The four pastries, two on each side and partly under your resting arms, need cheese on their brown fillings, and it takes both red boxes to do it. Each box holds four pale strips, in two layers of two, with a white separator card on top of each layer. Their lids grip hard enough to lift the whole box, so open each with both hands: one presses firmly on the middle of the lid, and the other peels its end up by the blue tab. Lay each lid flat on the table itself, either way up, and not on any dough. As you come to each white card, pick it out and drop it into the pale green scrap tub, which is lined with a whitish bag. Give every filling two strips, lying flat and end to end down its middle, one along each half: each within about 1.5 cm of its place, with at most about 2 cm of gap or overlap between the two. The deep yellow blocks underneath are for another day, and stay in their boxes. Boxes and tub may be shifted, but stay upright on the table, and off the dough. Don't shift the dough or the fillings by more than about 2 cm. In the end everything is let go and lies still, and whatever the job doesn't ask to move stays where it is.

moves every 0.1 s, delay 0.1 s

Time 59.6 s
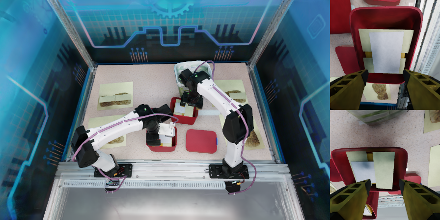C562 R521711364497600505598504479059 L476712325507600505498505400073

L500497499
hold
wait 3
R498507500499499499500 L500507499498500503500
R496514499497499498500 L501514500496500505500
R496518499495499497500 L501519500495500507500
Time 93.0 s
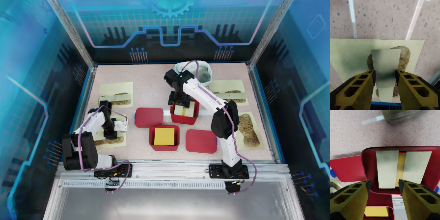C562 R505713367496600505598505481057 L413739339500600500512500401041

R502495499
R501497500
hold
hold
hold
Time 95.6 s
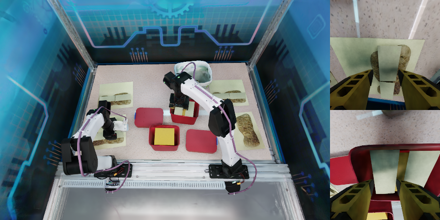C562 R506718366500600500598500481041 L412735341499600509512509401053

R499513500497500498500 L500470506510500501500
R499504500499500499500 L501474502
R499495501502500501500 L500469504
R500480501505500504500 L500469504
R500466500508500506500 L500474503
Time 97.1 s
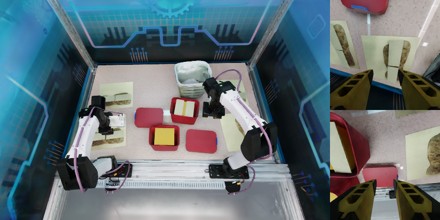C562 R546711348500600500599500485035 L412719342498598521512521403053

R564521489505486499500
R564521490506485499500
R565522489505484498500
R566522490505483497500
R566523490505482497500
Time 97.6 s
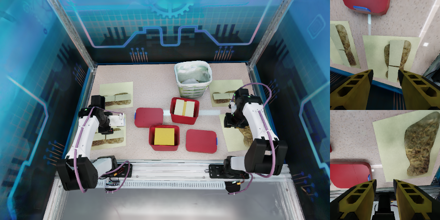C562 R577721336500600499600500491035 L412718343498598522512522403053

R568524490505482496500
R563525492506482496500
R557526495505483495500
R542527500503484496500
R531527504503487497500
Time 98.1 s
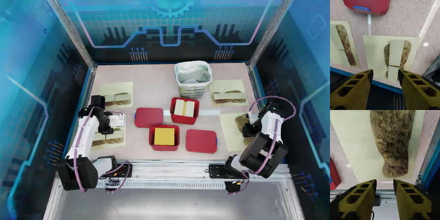C562 R601730328501600501600499500035 L412718343498598522512522403053

R519523506501490498500
R511521506499493500500
R506517505499495501500
R505514503498497501500
R504510503
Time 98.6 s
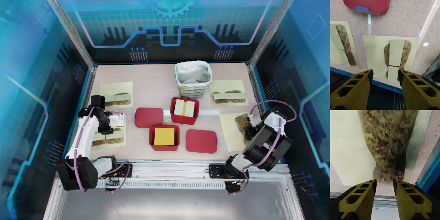C562 R605736327500600500600500510035 L412718343498598522512522403053

R504508503
R505506503
R504506503
R504506503
R504505503
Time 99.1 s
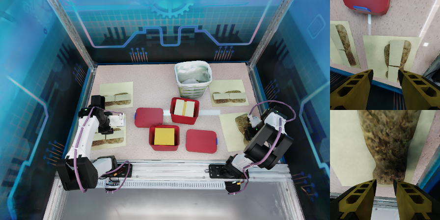C562 R606738328499600499599501511035 L412718343498598522512522403053

R503503501
R502502500
hold
hold
hold
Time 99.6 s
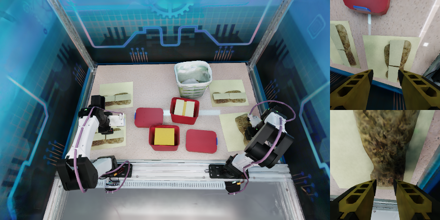C562 R607739328500600499599500511035 L412718343498598522512522403053

hold
R490491503
R481482506500501501500
R462472513501503501521
R446462518502506501521
R435456522503510501512
R430455522502514502500
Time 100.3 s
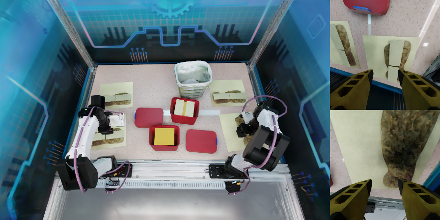C562 R595734334500600500599500516055 L412719343498598522512522403053

R427457520501517504500
R426458519501518505500
R426458518501519505500
R426459518500520505500
R426463517498520505500
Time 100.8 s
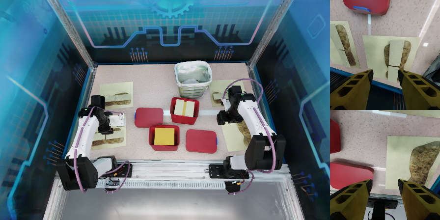C562 R569721345500600506599499512055 L412719343498598522512522403053

R427466516497519505500
R427472516497519505500
R427477516498518504500
R425483517498517504500
R425486518498517503500
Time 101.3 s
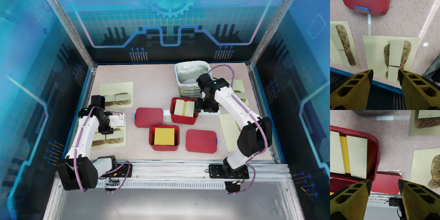C562 R535710357496600508600504499055 L412719343498598522512522403053

R432488517498516503500
R440490515499515502500
R457494508498512501500
R469497504498510500500
R485502498496508499500
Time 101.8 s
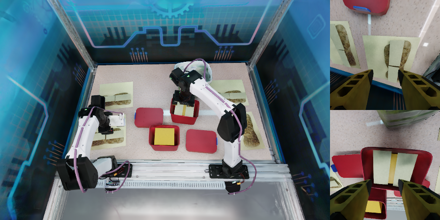C562 R509709367492599510599509488055 L412719343498598522512522403053

R494505496496506498500
R498505495496504497500
R498503495496503497500
R498501495497503498500
R498497495498502499500
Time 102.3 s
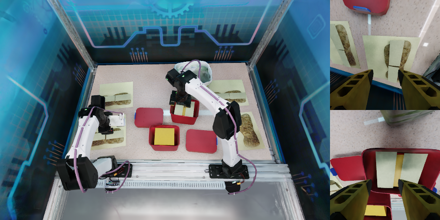C562 R506712368494600507598507484055 L412719343498598522512522403053

R498494495
R498494495
R498494495
R498495496
R499497496
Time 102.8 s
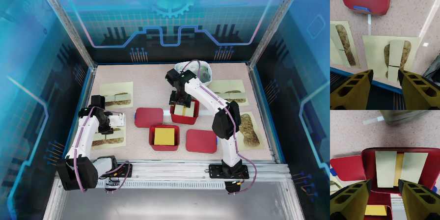C562 R506712367495600506598506483055 L412719343498598522512522403053

R500499497
hold
hold
hold
hold
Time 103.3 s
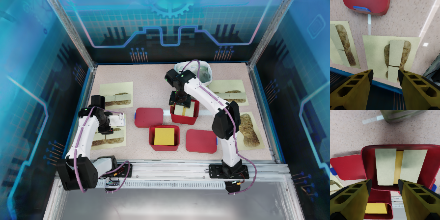C562 R506711366496600505598505482055 L412719343498598522512522403053

R499509501498500498500
R499518501496500497500
R499525501495500495500
R500527500494500495500
R501521500495500496500
R501516500497500497500
R501513500498500498500
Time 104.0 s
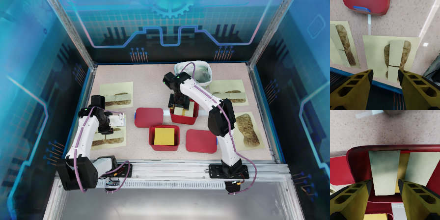C562 R506719366500600499598499482055 L412719343498598522512522403053

R501516500497500497500
R501517500497500497500
R501518500497500497500
R501518500497500497500
R501518500497500497500
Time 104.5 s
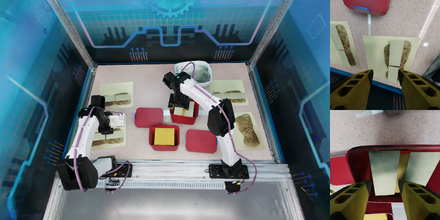C562 R506719366501600498598499482055 L412719343498598522512522403053

R501516500497500497479
R501515500498500498479
R500515501498500499487
R500515500498500499492
R500504500500500501493
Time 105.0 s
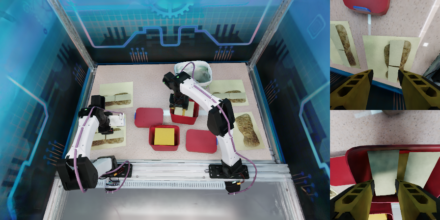C562 R506719366502600498598498481042 L412719343498598522512522403053

R500493501503500503493
R500478500506500505490
R500464500509500508490
R500465500509500508490
R500469500508500507504
R500479500506500505500
R500488500504500503490
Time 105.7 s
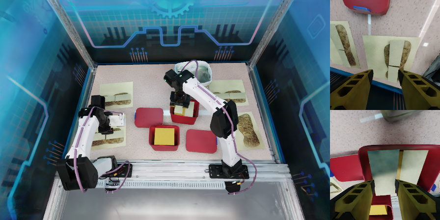C562 R506713366498600503598503481041 L412719343498598522512522403053

R500490500503500503490
R500490500503500503504
R500490500503500503500
R500492500503500503490
R499496501502500502490
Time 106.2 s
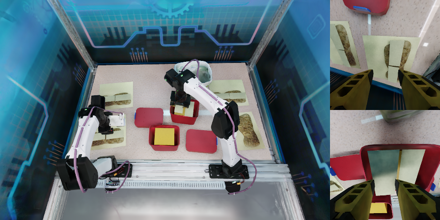C562 R506711366497600505598504482041 L412719343498598522512522403053

R499500502501500501504
R498503503
R498503502500500500490
R499503501
R500503501499500500504
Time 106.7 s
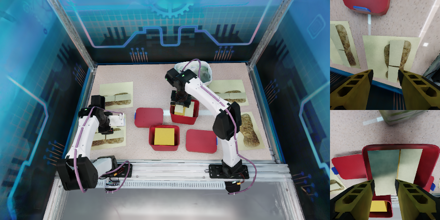C562 R506709366495600507598506482041 L412719343498598522512522403053

R500503501
R500503501499500500490
R500503501
R500503501500500499504
R500503501
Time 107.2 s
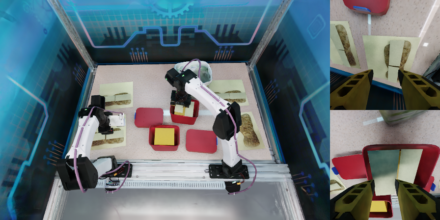C562 R506709366495600507598506482041 L412719343498598522512522403053

R500503501500500499490
R500503500
R500503500499500500504
R500503500
R500503500499500500490
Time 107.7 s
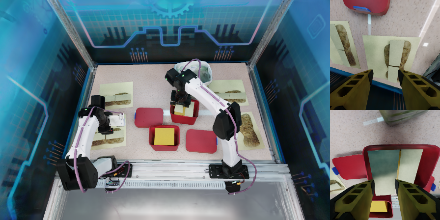C562 R506709366495600507598506482041 L412719343498598522512522403053

R501503500
R512499495499499499504
R524496491
R544493483500496499500
R560484480503494500490
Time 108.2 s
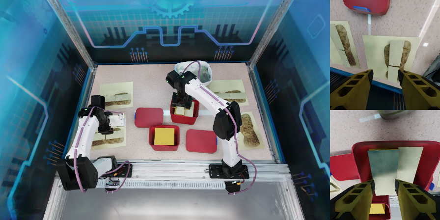C562 R510714364498600502598502481041 L412719343498598522512522403053

R570478477506492502490
R575481476506490501504
R573492476505489500500
R572501477505487499500
R570508478505486499490
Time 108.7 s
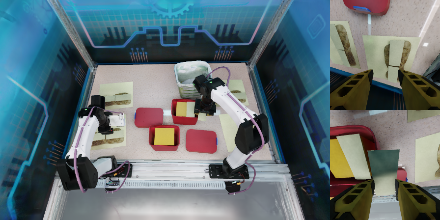C562 R540712352499600500599501484041 L412719343498598522512522403053

R570511479505486499490
R570512480505485499504
R569513480505484498500
R569514480506483498500
R569514480506482497490
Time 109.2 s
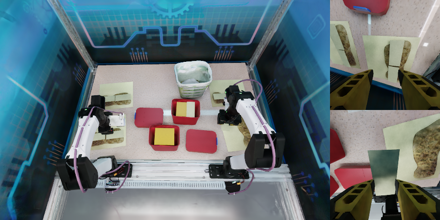C562 R567720342500600499599500488041 L412719343498598522512522403053

R570516481505481496490
R570517482505481496504
R563518485505481495500
R557520488504481495500
R541521493502482496490
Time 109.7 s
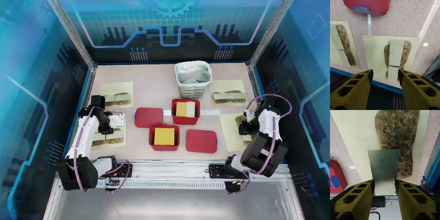C562 R598730330500600501600500496041 L412719343498598522512522403053

R530520496502485496490
R517516499501488498504
R508513500499492500500
R503509500498494501500
R501506499498496501490
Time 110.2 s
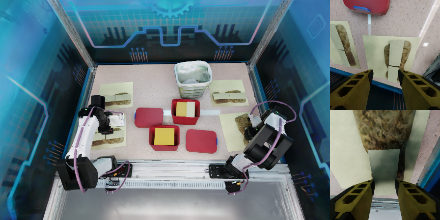C562 R606738328500600501600500508041 L412719343498598522512522403053

R501502498499497500490
R501500498499498500504
hold
R500499498499498499490
R500498498
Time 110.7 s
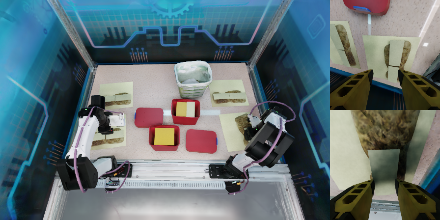C562 R606740328499600499600501509041 L412719343498598522512522403053

R501498498500498499504
R501498498
R500498499
R500498499500499499490
R500498499
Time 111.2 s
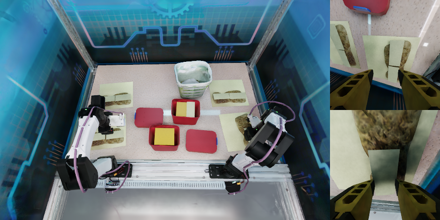C562 R606740328499600499599501511041 L412719343498598522512522403053

R500498499500500500504
R500498500
R500498500
R500498500500500500490
R500498500
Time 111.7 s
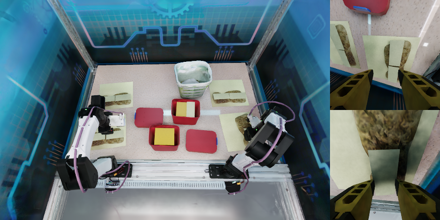C562 R606740328499600499599501511041 L412719343498598522512522403053

R500498500500500500504
hold
hold
R500499500500500500490
hold
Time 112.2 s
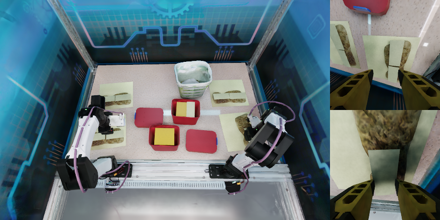C562 R606739328499600499599501511041 L412719343498598522512522403053

R501500498500500500504
R502500497
R502501497499500501490
R502502497
R501502497
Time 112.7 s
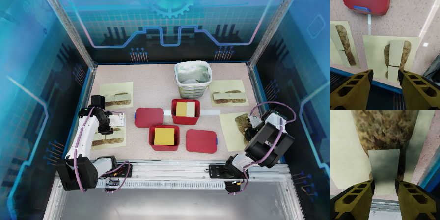C562 R607739328500600500599500511041 L412719343498598522512522403053

R500502497499500501504
R500502498499500501514
R499502499499500501513
R499502499499500501509
R499502499
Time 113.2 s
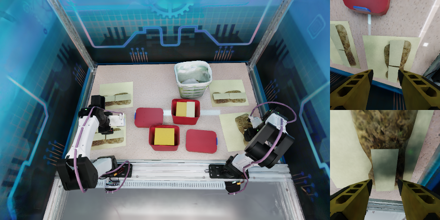C562 R608739327500600500599500511053 L412719343498598522512522403053

R499502499
R499502499
R502493501502500498500
R504484504506500495500
R506470507511500490500
R508459509515500486500
R493458512512501490500
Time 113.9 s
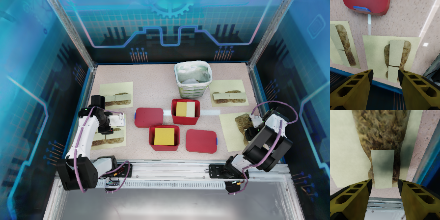C562 R609734328505600506599494511053 L412719343498598522512522403053

R476463514506502496500
R454468520502505502507
R441467524501509504507
R434467524501513505500
R433468523501516506500
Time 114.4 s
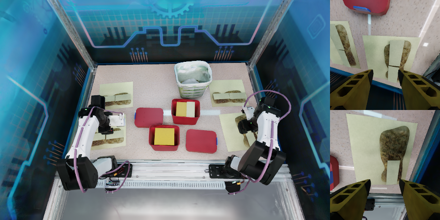C562 R594721336509599513598489515059 L412719343498598522512522403053

R433470522501519506500
R434473522500520506500
R433478523498520506500
R434480524498521506500
R432484525498520506500
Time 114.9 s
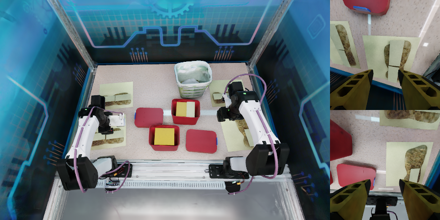C562 R565710347502599513600497508059 L412719343498598522512522403053

R431487526499520506500
R429491527499519506500
R428493527499518506500
R433496525499517506500
R439499522498515506500
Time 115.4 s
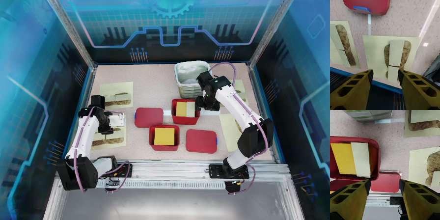C562 R536705358498599511600502495059 L412719343498598522512522403053

R454505516498513506500
R465510511498511505500
R478513505497508503500
R483513506498506502500
R486511507498504502500
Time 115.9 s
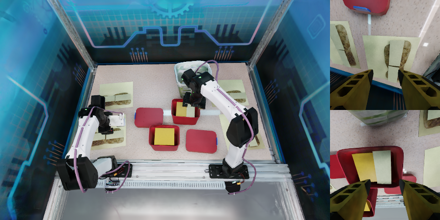C562 R524708363498600508599504484059 L412719343498598522512522403053

R488509507499503502500
R488505506500502503500
R488503505501502503500
R489502505501502503500
R489502505501502503500
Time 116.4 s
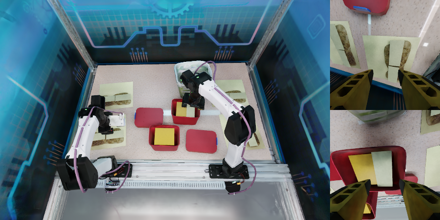C562 R523711363499600506598502483059 L412719343498598522512522403053

R489502505501502503500
R489502505501502503500
R489501506501501503500
R491501505502501503500
R495500504
R498500503
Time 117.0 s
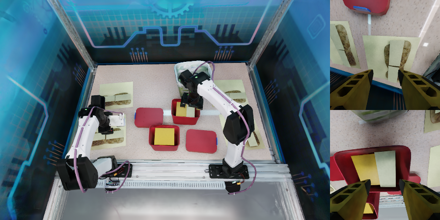C562 R521711363497600505598504481059 L412719343498598522512522403053

hold
hold
hold
hold
R501500498
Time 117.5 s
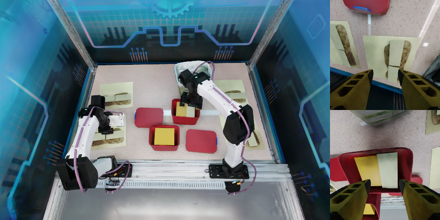C562 R520711364496600507598505481059 L412719343498598522512522403053

R502500498
R501500498
R501500498
R502500498
R502500498
R501500498
hold
R501498500
R500498500
hold
R502499500500497499500
R504501500500494499500
R505502501500492499500
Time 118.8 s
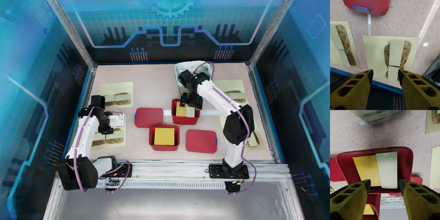C562 R521712364496600506598505481059 L412719343498598522512522403053

R507503501499490498500
R505502501500492499500
R504501501500494499500
R504501502500496500500
R504500502
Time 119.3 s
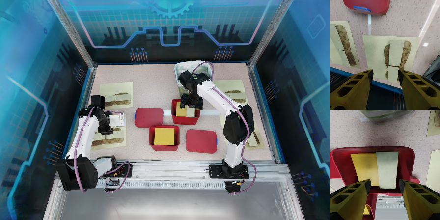C562 R521713363497600505599503489059 L412719343498598522512522403053

R504500502
R503500502
R502499502
R501498502
R500499501
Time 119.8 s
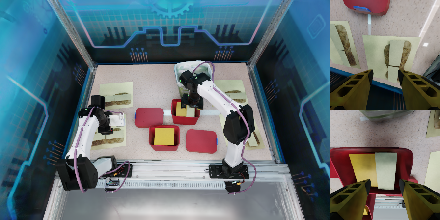C562 R522713364497600505600503491059 L412719343498598522512522403053

R500499501
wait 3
R501506501498501499500
R502513502496501497500
R502519501495501496500
R501524501493501496500
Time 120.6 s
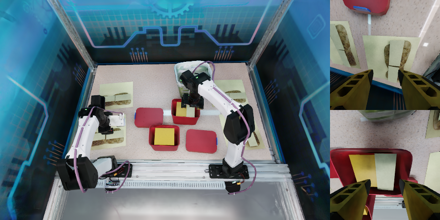C562 R522713364497600505600503491059 L412719343498598522512522403053

R500528500492501495500
R500530500491501495500
R500527500492500495500
R500524499493501496500
R500520499494501496500
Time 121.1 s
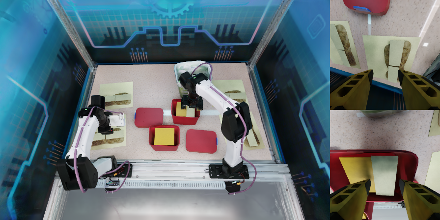C562 R523718364500600500600500491059 L412719343498598522512522403053

R500519500494501497500
R500518499495501497500
R500517499495501497500
R500514500496500497475
R500512499496500498475
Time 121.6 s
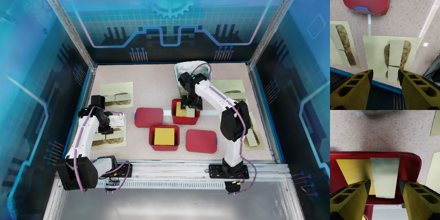C562 R522719365500600500600500491054 L412719343498598522512522403053

R500513499496500498485
R500513499496500498492
R500502499499501499493
R500492500502501501493
R500477499506501503490
R501463499510501506490
R516459497509500504490
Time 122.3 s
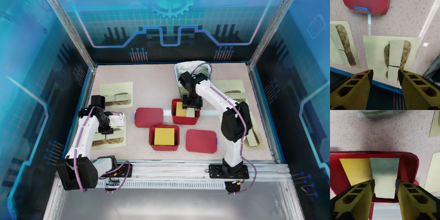C562 R522716365498600503600502491042 L412719343498598522512522403053

R531464496504498502490
R556484493499496498490
R573500487494494495490
R581511482493492494490
R580514481493490495490
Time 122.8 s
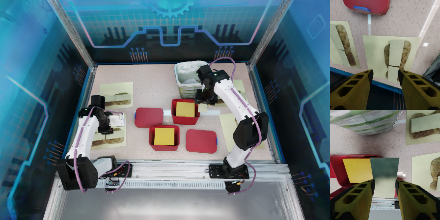C562 R541705365496599512599506490041 L412719343498598522512522403054

R574522484494487496490
R570530488495486497490
R567535493497485498490
R567536499499485499490
R567535503501485499490
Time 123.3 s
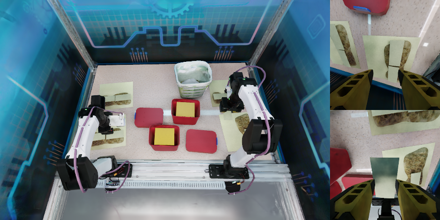C562 R574715357500600502600500495041 L412719343498598522512522403054

R567537504501485498490
R559541504499486498490
R552545504497486499490
R537541505497488499490
R525538505498490499490
